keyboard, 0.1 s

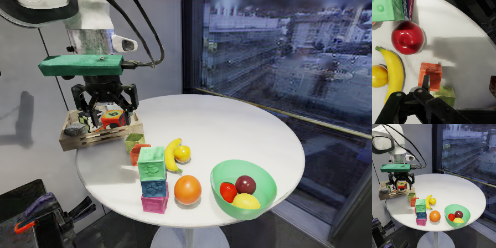R -192 218 399, -1 100 -1, -100 -1 -3, 80. Camera 400, 0 48 88, 100 1 0

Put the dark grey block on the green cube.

> a10 f2 w9 e1 x1
